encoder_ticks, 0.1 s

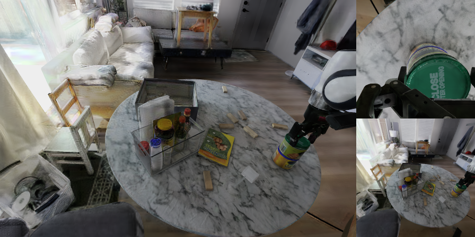R joints -21 2 -4 -138 2 135 -3, 418 -199 133, -11 5 -99, 42 91 0, 86. Camera 396 480 596, 56 -53 -63, -64 -77 7
1806,2072,1998,481,2067,3578,2018,86

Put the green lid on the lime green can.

1807,2065,1998,473,2061,3578,2023,45
